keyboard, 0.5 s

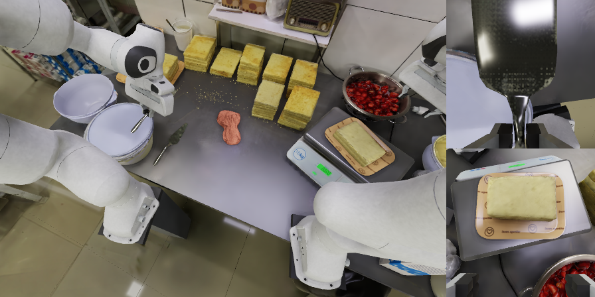R 611 520 434, -13 99 -7, -46 0 89, 73. L -290 599 473, -26 88 -40, 83 -1 -56, 11. Camera 802, -1 88 47, 100 2 0

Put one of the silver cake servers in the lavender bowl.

R> z3 L> a69 r2 w18 k1 q4 x11
